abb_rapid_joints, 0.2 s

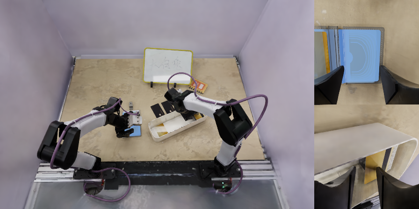R joints 38 103 66 -49 34 8, 284 -197 61, 37 -41 -83, 37 -76 53, 37. L joints -21 81 37 -28 30 59, 212 159 24, 5 -56 -83, -100 -9 0, 64. Camera -159 13 957, 49 -1 -87, -1 -100 1
T_ROB_R: MoveAbsJ [37.9,102.6,65.9,-49.2,33.6,8.1], vmax, fine, tool0;
T_ROB_R: g_MoveTo 36.9;
T_ROB_L: MoveAbsJ [-21.2,81.4,36.9,-28.0,29.9,59.1], vmax, fine, tool0;
T_ROB_L: g_MoveTo 64.0;

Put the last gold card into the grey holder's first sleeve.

T_ROB_R: MoveAbsJ [39.7,104.3,66.0,-51.3,41.1,11.9], vmax, fine, tool0;
T_ROB_R: g_MoveTo 31.6;
T_ROB_L: g_MoveTo 64.5;
